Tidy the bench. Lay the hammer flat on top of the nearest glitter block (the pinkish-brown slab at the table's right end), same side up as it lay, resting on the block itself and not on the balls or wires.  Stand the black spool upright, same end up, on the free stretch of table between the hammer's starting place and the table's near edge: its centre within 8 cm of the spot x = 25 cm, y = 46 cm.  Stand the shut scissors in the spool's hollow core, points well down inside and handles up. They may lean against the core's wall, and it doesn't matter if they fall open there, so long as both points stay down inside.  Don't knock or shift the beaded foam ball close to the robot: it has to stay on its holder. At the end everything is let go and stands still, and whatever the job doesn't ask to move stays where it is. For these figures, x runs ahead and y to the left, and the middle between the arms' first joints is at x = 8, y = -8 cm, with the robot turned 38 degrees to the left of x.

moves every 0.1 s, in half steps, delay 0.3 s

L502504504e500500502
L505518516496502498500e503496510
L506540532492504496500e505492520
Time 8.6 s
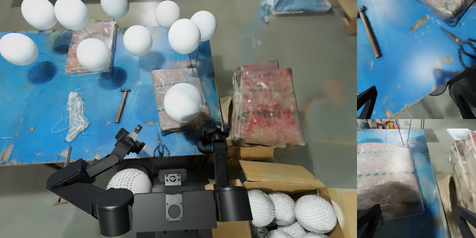C564 R548763371496535594600499504099e564776255 L434753344500582557581534451099e365721282

L499560552488504495500e506486530
L494576566486502493500e510482541
L490586578487498489500e513478549
L481590583487494487500e517474553
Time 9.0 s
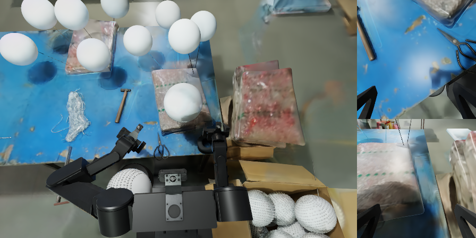C564 R548763371496535594600499504099e564776255 L435759348506585552580527447099e366719284

L463588590489488487500e519470555
L444582597493482486500e519466555
L422568606499476486500e521460555
L403552611505470488500e521458553
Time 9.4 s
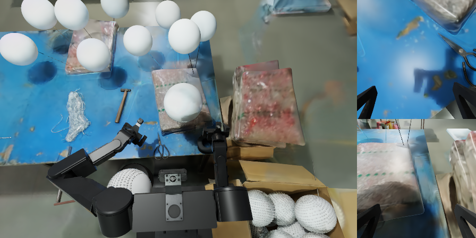C564 R548763371496535594600499504099e564776255 L435773360516588546583514446099e368715291

L385530616511466491500e521456549
L377508613516464493500e521456545
L372490609522464497500e520458539
L376474597524468499500e518462533
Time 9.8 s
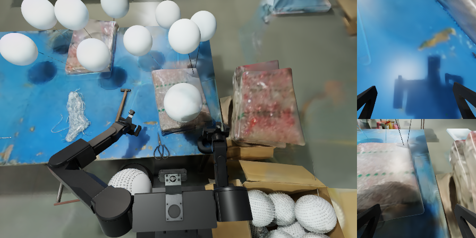C564 R548763371496535594600499504099e564776255 L420785381522584550593499462099e371707301

L391468580522472501500e516468527
L414468561518480503500e513474521
L450476539512488503500e511484515
L481490519506496502500e507492510
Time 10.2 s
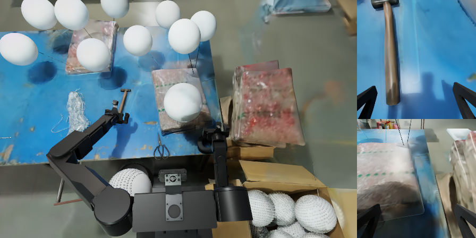C564 R548763371496535594600499504099e564776255 L398781399512573567599498484099e374700307

L504498508
L508500506
L508496508
L506496508
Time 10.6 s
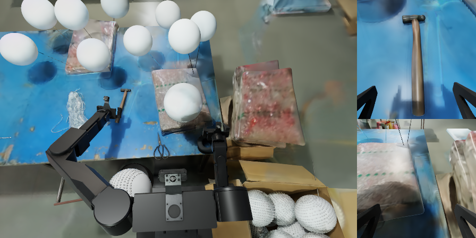C564 R548763371496535594600499504099e564776255 L390778403507570571599500490099e374697309

L506496508
L506496506
L504498504
hold
hold
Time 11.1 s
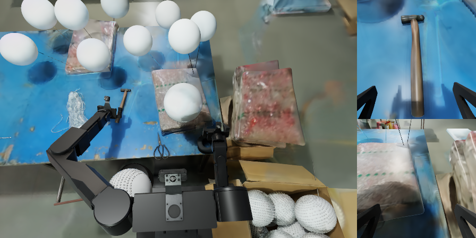C564 R548763371496535594600499504099e564776255 L391778403508570571599500489099e375697309

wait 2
L502512500498500498500e506504506
L502548498494498498500e523514523
L500588498490498499500e548528545
L498616500488500501500e571542560
L490614505490500505500e585552563
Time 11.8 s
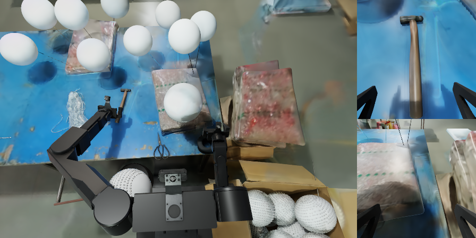C564 R548763371496535594600499504099e564776255 L392780404509570571599498489099e377698311

L479596513497498510500e589556555
L477562525505500510500e584552545
L482532529507502510500e568542532
L487514523507500510500e545528519
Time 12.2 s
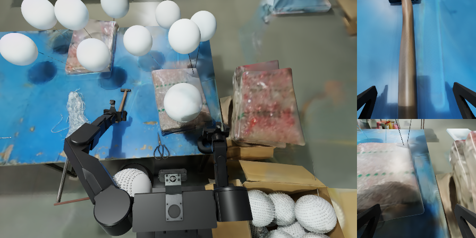C564 R548763371496535594600499504099e564776255 L395799406511572568599495489099e391705322

L490508507504500506500e518514505
L490512493
L493512490
L495514488
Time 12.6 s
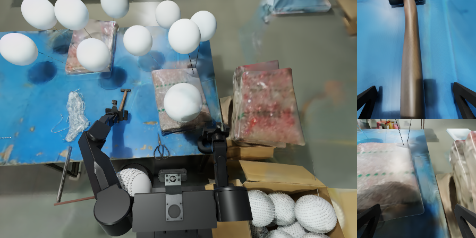C564 R548763371496535594600499504099e564776255 L394802412509569572599500488099e402711328

L497514488
L497514488
L497512490
L496508494
L496504496
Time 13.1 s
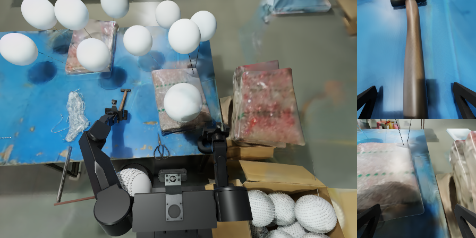C564 R548763371496535594600499504099e564776255 L393802412508569572599500488099e402711328

hold
hold
hold
L500500500500500500460
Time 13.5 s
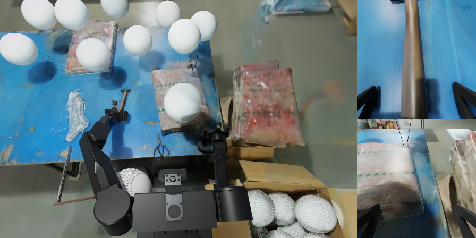C564 R548763371496535594600499504099e564776255 L393804411509570571599500488099e402712328

L500500500500500500460
L500500500500500498460
L500500500500500500460
L498498502500498500460
L500498502500500500465
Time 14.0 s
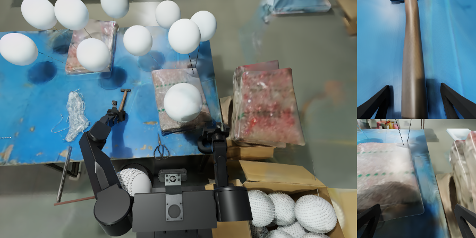C564 R548763371496535594600499504099e564776255 L394804411509570571599500487050e402712328

L502496504500500498470
L500496502500500500470
L496496504502498500470
L502458498
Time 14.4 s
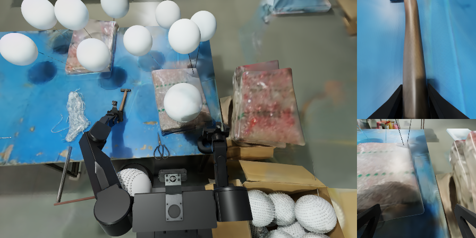C564 R548763371496535594600499504099e564776255 L394804411509570571599500488031e402712328

L504422492
L513390489
L512380493e422404461
L540390494504506496490e432424458
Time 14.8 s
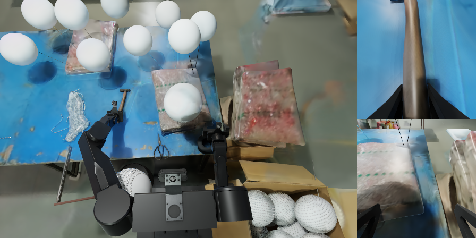C564 R548763371496535594600499504099e564776255 L394802410507571570599501489031e400709327

L570396498507502486490
L594418503506510492490
L608432510509514490490
L604448510508516492490e488496491
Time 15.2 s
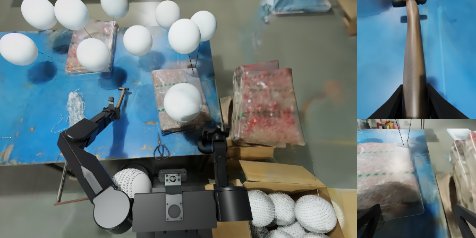C564 R548763371496535594600499504099e564776255 L394784405505573569599503490030e387692322

L598458510508514494490e490510491
L600460510511508487490
L590466505506510494490
L590468507506510496490
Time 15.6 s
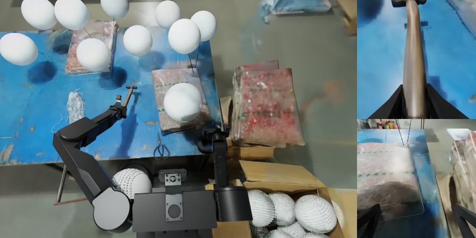C564 R548763371496535594600499504099e564776255 L412777405512571569598501481030e386688321

L606462510508514494490e517508513
L616458511508514492490e517508513
L610458510509512490490
L602466506506512494490
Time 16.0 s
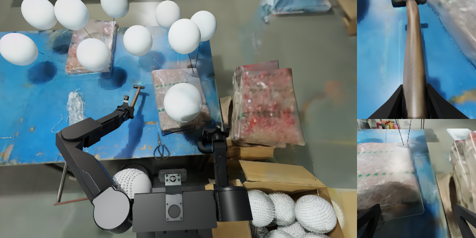C564 R548763371496535594600499504099e564776255 L423777403514571569597503477030e387690322

L600466504506512494490
L604462506508512494490
L604460508508512492490
L600458508508512492490
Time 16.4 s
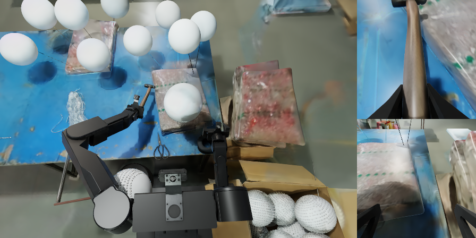C564 R548763371496535594600499504099e564776255 L438775403519570569596501472030e392692325

L574460508508510494490
L560464507506508494490
L551464511506506494490
L551462513508506494490
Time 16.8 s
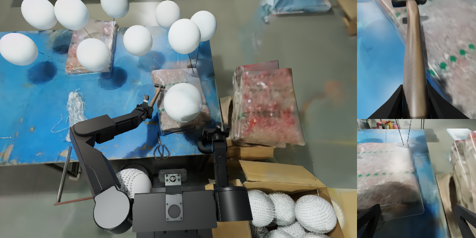C564 R548763371496535594600499504099e564776255 L453773402524569569594501467030e397692329

L555460511508506494490
L547462511508504494490
L543462511506504494490
L539464510506504494490
